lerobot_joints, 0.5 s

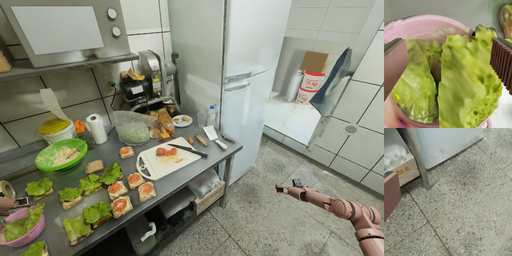R joints -103 83 115 -97 31 45 -16, 570 -463 84, 73 -1 -68, 1 -100 2, 81. L joints -76 -79 58 -113 -15 80 -22, 421 731 149, 43 26 -87, 51 -86 0, 62. Torso joints 298. Base. Camera 54 -1 818, 81 1 -58, 0 -100 -1
{"right_j1.pos": -102.5, "right_j2.pos": 82.9, "right_j3.pos": 115.4, "right_j4.pos": -97.5, "right_j5.pos": 30.6, "right_j6.pos": 44.7, "right_j7.pos": -15.6, "right_grip.pos": 100, "left_j1.pos": -76.3, "left_j2.pos": -79.2, "left_j3.pos": 58.3, "left_j4.pos": -112.9, "left_j5.pos": -15.1, "left_j6.pos": 79.6, "left_j7.pos": -21.9, "left_grip.pos": 76, "t1.pos": 298.0, "forward.pos": 0.0, "left.pos": 0.0, "turn_left.pos": 0.0}

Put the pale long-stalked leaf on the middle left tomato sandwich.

{"right_j1.pos": -102.5, "right_j2.pos": 82.9, "right_j3.pos": 115.4, "right_j4.pos": -97.5, "right_j5.pos": 30.6, "right_j6.pos": 44.7, "right_j7.pos": -15.6, "right_grip.pos": 100, "left_j1.pos": -71.2, "left_j2.pos": -81.4, "left_j3.pos": 54.9, "left_j4.pos": -106.0, "left_j5.pos": -17.6, "left_j6.pos": 68.4, "left_j7.pos": -17.1, "left_grip.pos": 75, "t1.pos": 298.0, "forward.pos": 0.0, "left.pos": 0.0, "turn_left.pos": 0.1}
